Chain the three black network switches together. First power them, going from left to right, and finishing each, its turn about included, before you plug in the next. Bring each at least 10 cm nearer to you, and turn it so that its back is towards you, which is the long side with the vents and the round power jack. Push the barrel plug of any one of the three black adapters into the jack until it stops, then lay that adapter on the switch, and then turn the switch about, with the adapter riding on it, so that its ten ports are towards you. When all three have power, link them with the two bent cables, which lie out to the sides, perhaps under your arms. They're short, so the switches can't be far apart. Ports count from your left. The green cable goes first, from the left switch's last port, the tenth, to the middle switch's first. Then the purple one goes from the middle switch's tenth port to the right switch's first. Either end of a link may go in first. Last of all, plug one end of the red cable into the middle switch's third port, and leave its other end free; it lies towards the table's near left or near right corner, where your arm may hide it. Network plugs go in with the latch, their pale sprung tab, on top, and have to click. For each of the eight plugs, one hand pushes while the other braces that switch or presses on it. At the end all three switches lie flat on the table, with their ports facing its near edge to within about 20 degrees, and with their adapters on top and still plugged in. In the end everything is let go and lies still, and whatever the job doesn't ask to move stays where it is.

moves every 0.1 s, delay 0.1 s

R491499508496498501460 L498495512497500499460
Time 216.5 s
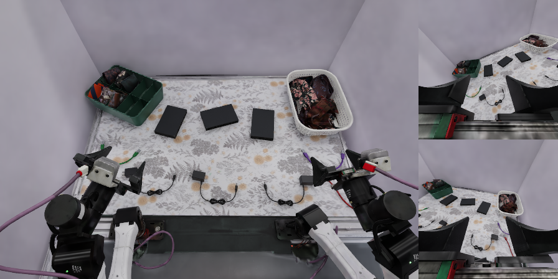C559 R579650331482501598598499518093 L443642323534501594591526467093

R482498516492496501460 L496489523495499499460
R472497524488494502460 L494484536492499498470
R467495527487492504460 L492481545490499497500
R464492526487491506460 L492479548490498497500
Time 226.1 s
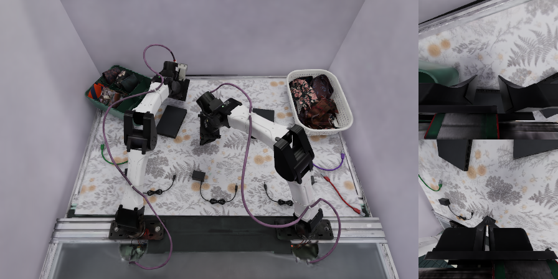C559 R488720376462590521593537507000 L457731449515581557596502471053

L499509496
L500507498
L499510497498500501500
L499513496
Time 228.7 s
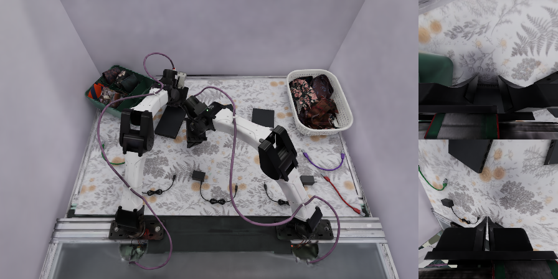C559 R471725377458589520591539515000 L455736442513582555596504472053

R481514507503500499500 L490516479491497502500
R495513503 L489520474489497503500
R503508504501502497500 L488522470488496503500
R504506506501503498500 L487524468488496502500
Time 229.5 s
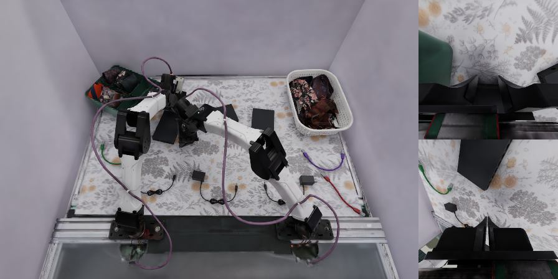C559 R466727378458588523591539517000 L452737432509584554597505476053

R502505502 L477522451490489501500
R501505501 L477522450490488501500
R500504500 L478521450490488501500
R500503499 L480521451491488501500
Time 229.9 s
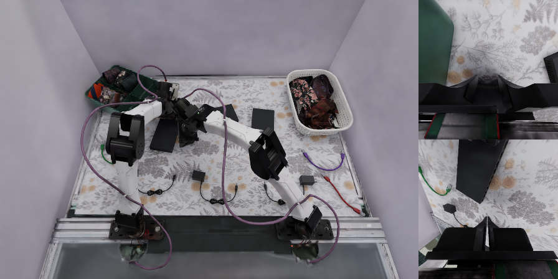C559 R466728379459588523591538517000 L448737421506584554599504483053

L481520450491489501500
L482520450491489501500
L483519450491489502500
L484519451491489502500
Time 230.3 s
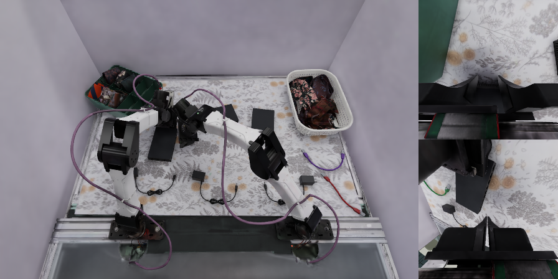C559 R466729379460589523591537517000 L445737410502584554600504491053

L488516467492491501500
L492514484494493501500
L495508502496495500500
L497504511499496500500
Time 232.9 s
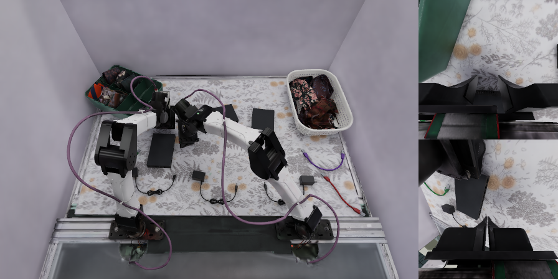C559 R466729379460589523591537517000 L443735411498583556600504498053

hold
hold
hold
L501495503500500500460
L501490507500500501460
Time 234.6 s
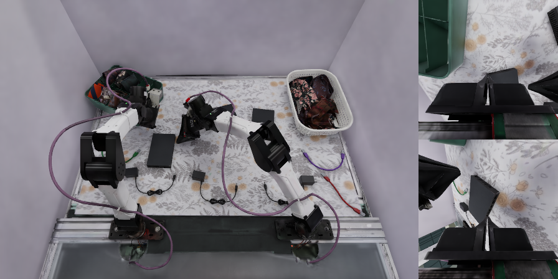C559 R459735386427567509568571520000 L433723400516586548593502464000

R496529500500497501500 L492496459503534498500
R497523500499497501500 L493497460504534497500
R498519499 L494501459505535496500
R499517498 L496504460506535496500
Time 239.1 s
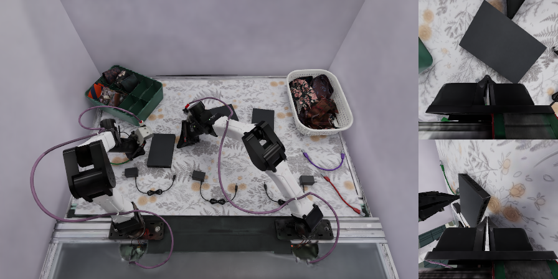C559 R458743386426567506566572521000 L425736376552578535552504414000

R482500496504498503500 L520505489
R481501498504498504500 L521505487498500500500
R484504503503497505500 L519503486500499502500
R489509510502497504500 L517502484501499504500
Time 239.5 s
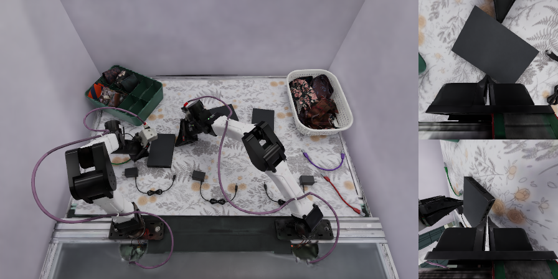C559 R455740387424565508565572524000 L430737374553578534550504413000

R490512515502497504500 L519502482502499504500
R488516515502496505500 L523502482502500504500
R486521508502495504500 L523501486503499503500
R485525504502495503500 L522501490504498503500
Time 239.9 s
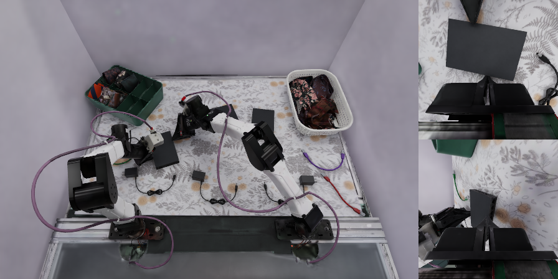C559 R452736393421560512561574529000 L436737369550579535548508413000

R484528502503496502500 L520500493506497503500
R482528501504496502500 L519500495506496504500
R482529500505497502500 L520500498507496504500
R480529499506497501500 L520499501507495503500
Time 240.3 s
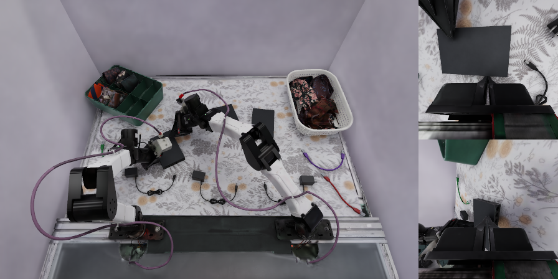C559 R448736397419557514558574533000 L443736366548579538546514412000

R478530498507498501500 L519499503507495503500
R476530498508498501500 L519499504507494502500
R476530499509499501500 L518500505507494502500
R476530501509499501500 L518502505506494502500
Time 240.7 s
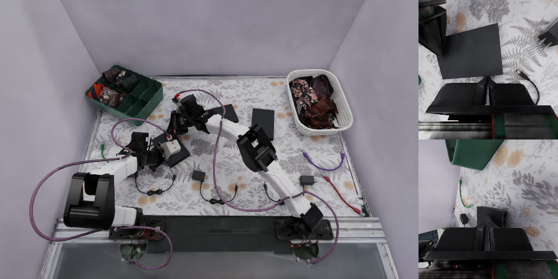C559 R442735398417553517555574540000 L450736366546579541546519413000

R475531501509500501500 L516502506505494502500
R474530499509500501500 L515502506505494502500
R484532498506500499500 L509501504504494501500
R494534498502500496500 L503500502503495500500
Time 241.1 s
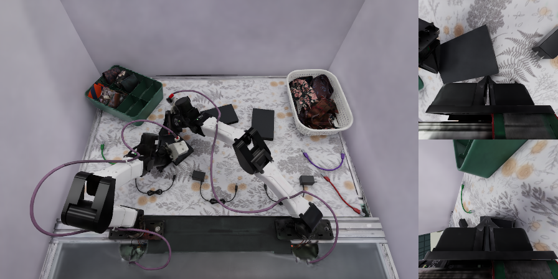C559 R436735399415548522553571546000 L456736366544578544547522414000

R501532505500501496500 L499500497501495500500
R504531511500502496500 L498500493500496500500
R504530512500502497500 L498500491500497500500
R506530511499502496500 L498500490
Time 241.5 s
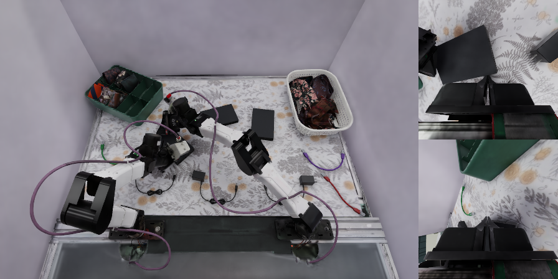C559 R435734401415547524553570548000 L456736365544578544548521415000

R507531511499503496500 L499500491499498500500
R507532509498502496500 L499501492
R505531504498501497500 L499500497
R501529498498499497500 L500498501502498500500
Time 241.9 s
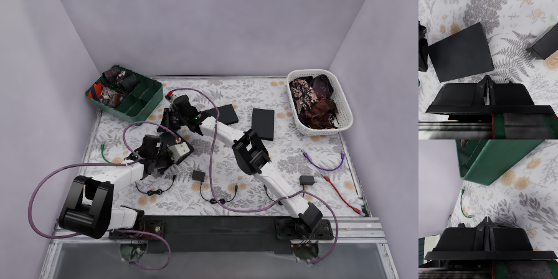C559 R436733404416547526554570548000 L456736363543579543548520415000

R499528495497499498500 L501496505503498499500
R499527494497498498500 L501495506503498499500
R499526494497498498500 L501496506503498499500
R499527494497499498500 L501496506503498499500
R499527495498499498500 L501496506503498499500
R499527495498499498500 L501496506503498499500
R499527495497499498500 L501496506503498499500
R499527495497499498500 L501496506503499499500
R500526496498499498500 L501496505503499500500
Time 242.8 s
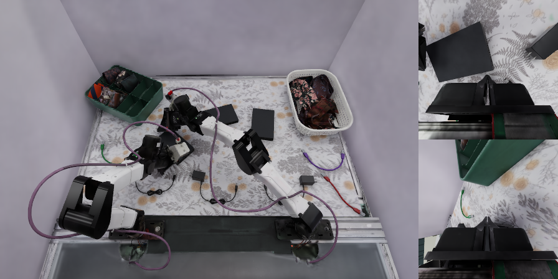C559 R436734404416547526554570547000 L456736363544579544549520415000

R500524497498499498500 L500497504
R500516498 L500498502
R502514497498499498500 L499499501
R503514497497500497500
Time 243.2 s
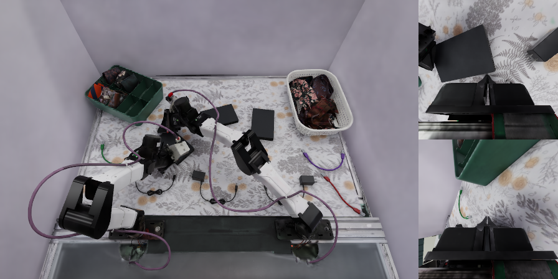C559 R435736404415546526553570548000 L456736364543578545550521416000

R504514496497500497500
R504513496497500497500
R504513496497500497500
R502507498498500498500 L497500501499498498500
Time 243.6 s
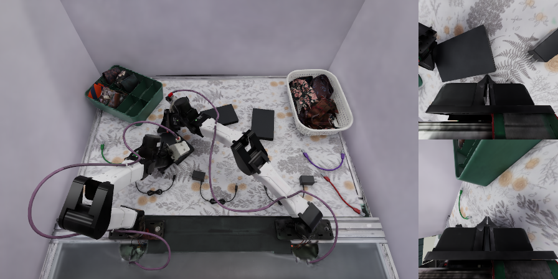C559 R435736405415545526552570548000 L456735364543578546550522416000

R500500500500500500500 L495501502496495496500
R501494508501500502500 L491502505493491492500
R503489517503500503500 L488502508490488488500
R503479519504500506500 L486502510488486485500
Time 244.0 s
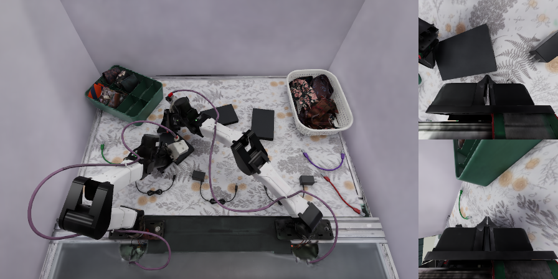C559 R434736405414545526552570549000 L454736365543577546556518419000

R503470520506500507500 L488502510487486483500
R516464514501501502500 L490502508486486483500
R525459511498501497500 L491502507485486482500
R537459506495500494500 L496502503488491486500
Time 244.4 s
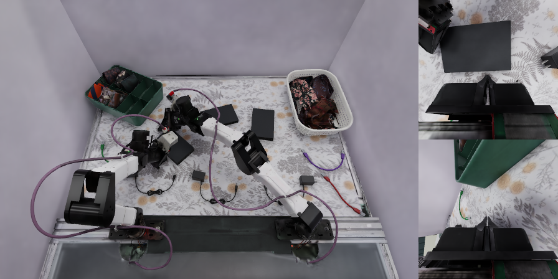C559 R436736407414544524550571549000 L448736370545576546570502428000

R548459502493501491500 L500502499491495490500
R544458501494501493500 L504502495493499493500
R543464499496500494500 L504502495494500495500
R539470497497499496500 L503502496495500496500
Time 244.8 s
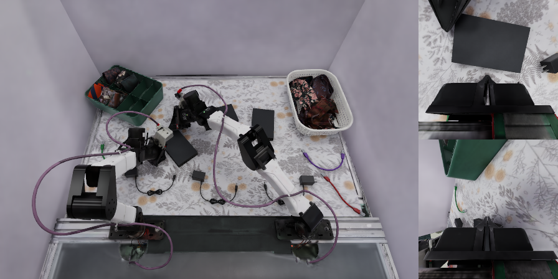C559 R450737407420556521560570539000 L447736370547576545573495432000

R537475493497498497500 L502502497496500496500
R528476495 L501502497497500497500
R520483498 L500501498498500498500
R513489498501499500500
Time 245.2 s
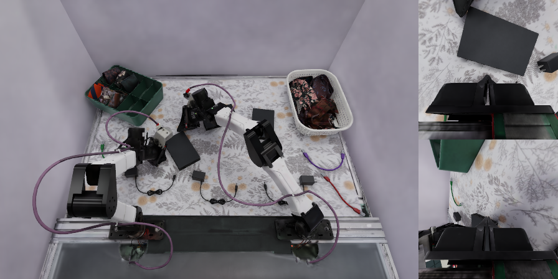C559 R459738405422560517562570536000 L448737370550576543573491432000

R510492497
R506488498
R500480501504498503500
R500483501505499502500
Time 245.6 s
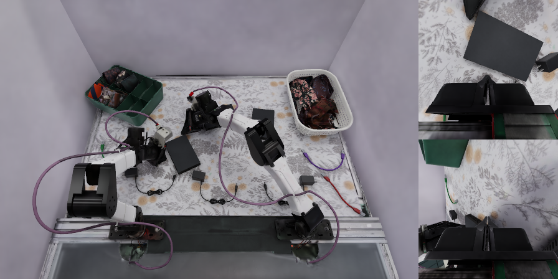C559 R462742404423562515563570534000 L448736370550575543573490432000

R499486501505499501500
R499486501504499501500
R500489502504500501500
R501491503504500501500
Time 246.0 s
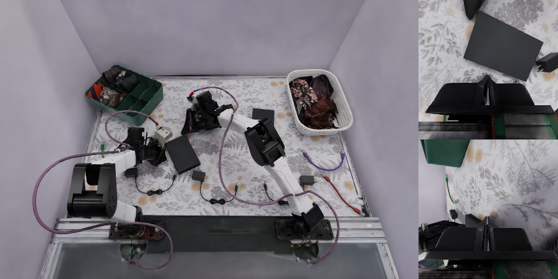C559 R462742404422561514562571535000 L448736370550575543573490432000

R500495503504500500500
R501496502504501500500
R501496503504501499500
R501496503504501499500
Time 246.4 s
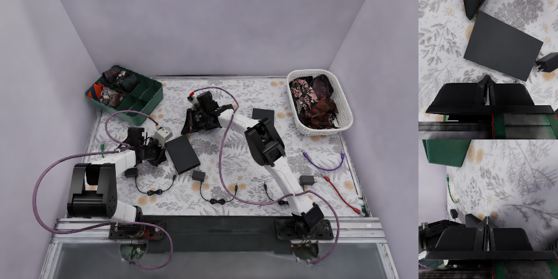C559 R461742404420559514560572536000 L448736370550575543573490432000

R501496503503501498500
R501496503503502498500
R501496503503502498500
R502496503503502498500
R501496503503502498500
R501496502503501498500
R503495505502501499500
R505493507500500500500
R510488513
R513482517
R515473520
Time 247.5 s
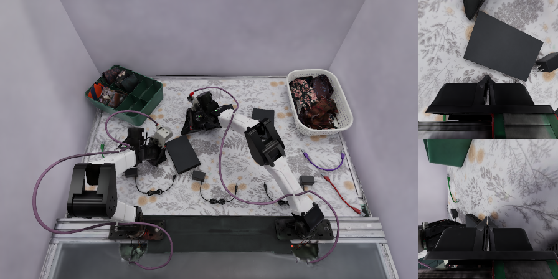C559 R462742404421559512559572535000 L448736370550575543573490432000

R516463522
R515453512504501501500
R511442500505500503500
R511444483507500504500
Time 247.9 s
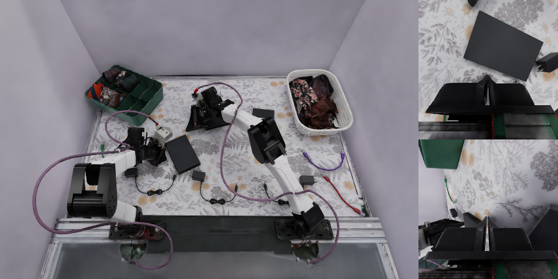C559 R468742407424564511563571531000 L448736370550575543573490432000

R514441474509500504500
R513440474511500506500
R503439491515500508500
R496444500517500510500
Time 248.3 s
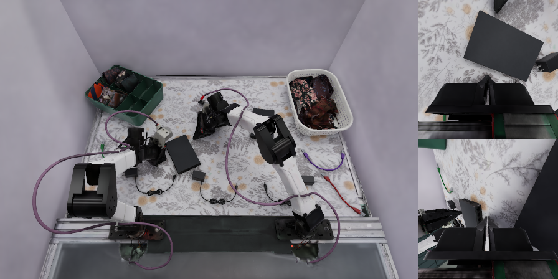C559 R477741394427568506567570525000 L448736370550575543573490432000

R493451503518500510500
R494457500516500509500
R493456502516500509500
R490452507517500509500
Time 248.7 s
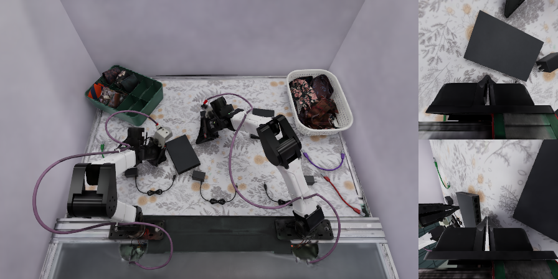C559 R479743390427568508567570527000 L448736370550575543573491432000

R490453507516500509500
R491455507515500508500
R491456506514500508500
R492458505513500507500
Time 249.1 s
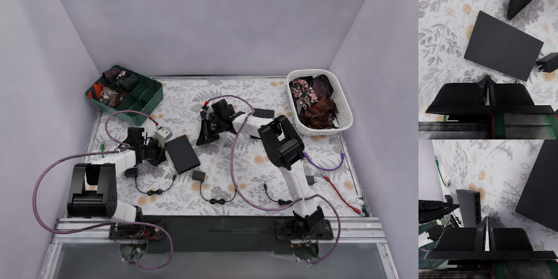C559 R480742389426566510566570529000 L448736370550575543573491432000

R492459505513500507500
R491459507512500507500
R491459508512500507500
R490459509512500507500
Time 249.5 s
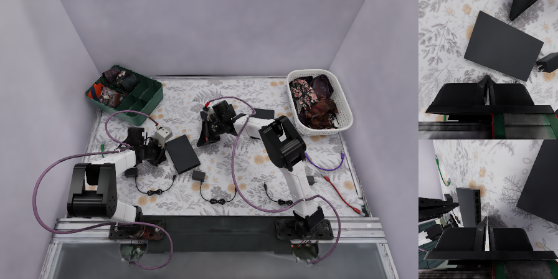C559 R480742388425566510566569530000 L448736370550575543573491432000

R490459509511500507500
R490459509511500506500
R490459509511500506500
R491460509511500506500
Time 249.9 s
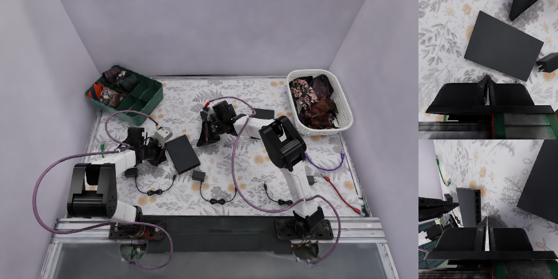C559 R480742388425566511565569530000 L448736370550575543573491432000

R492463509510500506500
R494472509507501505500
R497486506504501503500
R499499503
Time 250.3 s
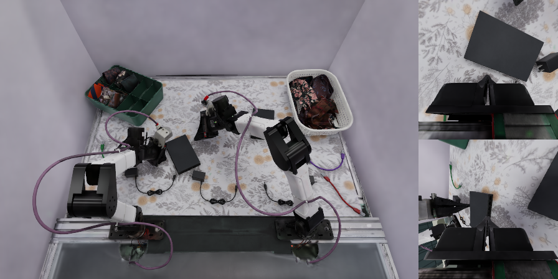C559 R477731391422560517561570537000 L448736370550575543573491432000

R501505501
R501506500
R501506500
R501505500
R501505500
R501505500
R501505500
R501505499
R501505499
R500505499
R501505499
R500505499
R501505499
R500505499
R501504499
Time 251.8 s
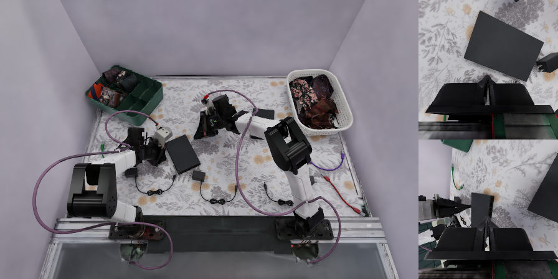C559 R477731391422560518561570537000 L448736370550575543573491432000

R500503500
hold
hold
hold
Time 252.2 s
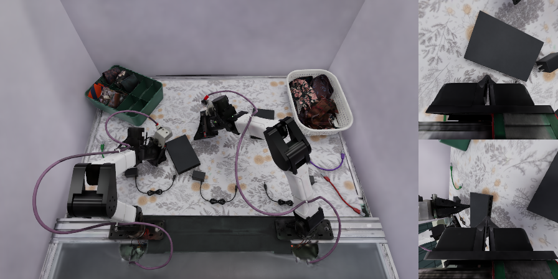C559 R477732391422560517562570536000 L448736370550575543573491432000

R500506500 L502501496
R500513499500499500500 L504501494
R500514499 L504500494
R500516498 L506500491
R499513499 L507500488
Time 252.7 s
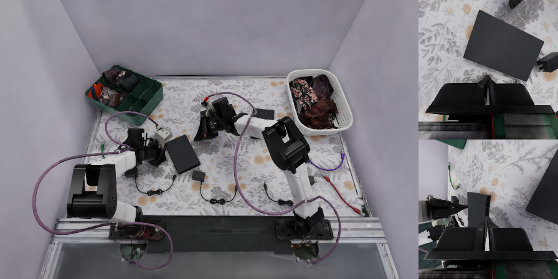C559 R478736390422561517562570536000 L448737369550575544573491432000

R498510500 L509500486
R498507500 L509500487
R499507499 L509500489
R499507499 L508500489
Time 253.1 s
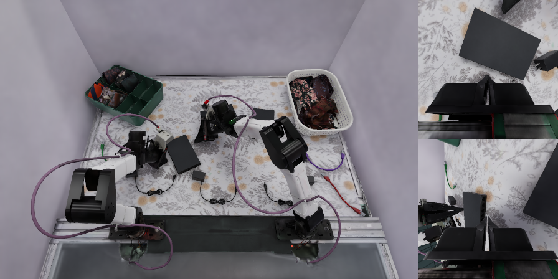C559 R478739390422561517562570536000 L449737367549575544573492432000

R498507499 L509500488
R498509499 L509500487
R498507498 L508500489
R498504498 L506500491
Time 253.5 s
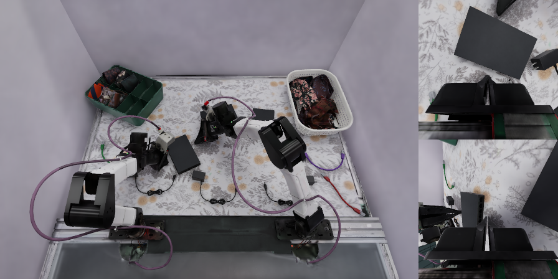C559 R477742391422561517562570536000 L451737365549575544573492432000

R498501498 L505500493
R499501498 L504500494
R499501498 L504500495
R499501498 L504500495
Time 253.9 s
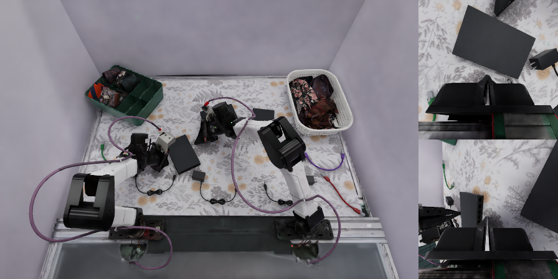C559 R477742391422560517562570536000 L451737364549575544573492432000

R499501498 L504500495
R499501498 L502500496
R499501498 L501500498
hold
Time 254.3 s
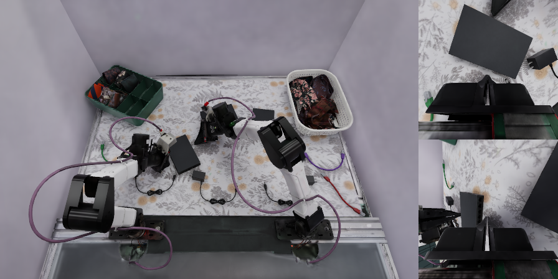C559 R477742390422560517562570536000 L452737363550575543573491432000

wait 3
R493503494498499500500 L506499504500501499500
R485505489498497500500 L513499509500502499500
R481507485496496500500 L517499509501502498500
R480508483495496500500 L516499511502502498500
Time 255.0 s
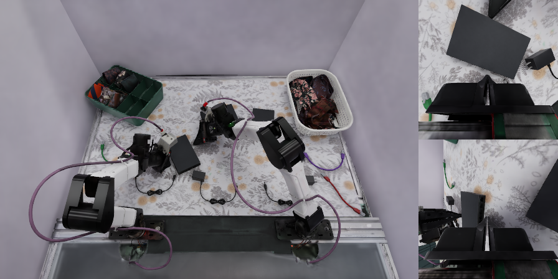C559 R474742389421559516560571538000 L455737363551575542572490431000

R481508490493497499500 L508499507503500498500
R482508495492497499500 L503500504503499499500
R477509497492497499500 L502499504505500499500
R476509495492496499500 L501498503506500499500
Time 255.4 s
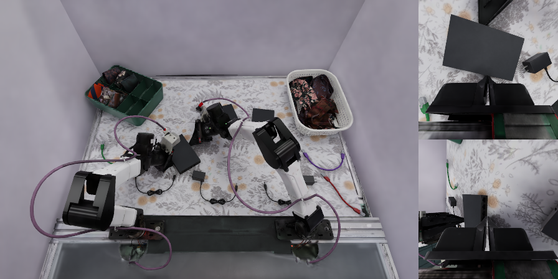C559 R469742391419557514558572537000 L456737364551575542572490431000

R477510492492497498500 L501497504506500499500
R477510492492497497500 L501497504505499499500
R478511492493498497500 L501497506505499499500
R478512493494499496500 L500497507505499499500
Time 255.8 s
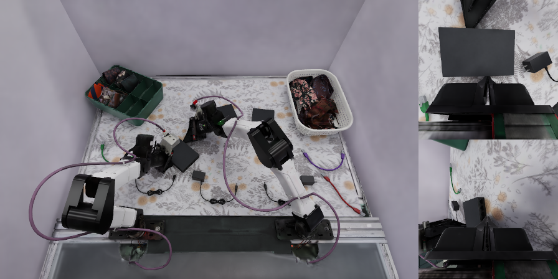C559 R462742393418556513556574537000 L456737363551574545573491432000

R479513493495499496500 L500497507506499499500
R478513493496500496500 L500498508506499499500
R478514492497500496500 L500498508506499499500
R478514492497500496500 L500499509505499499500
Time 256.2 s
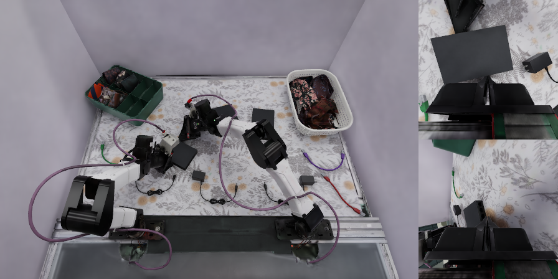C559 R456741395417554513555575538000 L456737363551572546573492432000

R478515492498500496500 L500500509504499499500
R477515492498500496500 L500501509504499499500
R478516493499500495500 L500502509504500499500
R479516494499500495500 L499504509503500499500
